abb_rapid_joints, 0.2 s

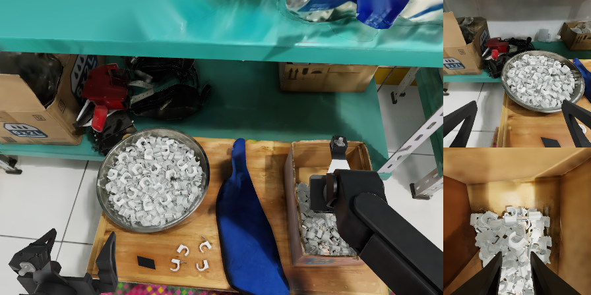R joints -57 25 75 -64 -72 -37 61, 570 -199 63, 23 -1 -97, 0 -100 1, 33. L joints -3 -6 2 113 5 1 -42, 437 238 165, 93 2 -38, 2 -100 -1, 99. Camera 340 -21 711, 46 6 -89, 8 -100 -3
T_ROB_R: MoveAbsJ [-56.8,25.3,74.6,-63.9,-72.3,-36.9,61.0], vmax, fine, tool0;
T_ROB_R: g_MoveTo 32.8;
T_ROB_L: MoveAbsJ [-2.7,-5.6,1.8,112.9,5.0,1.1,-42.4], vmax, fine, tool0;
T_ROB_L: g_MoveTo 99.4;

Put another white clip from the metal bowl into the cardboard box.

T_ROB_R: MoveAbsJ [-61.8,30.4,75.2,-77.7,-70.9,-43.2,67.3], vmax, fine, tool0;
T_ROB_R: g_MoveTo 34.2;
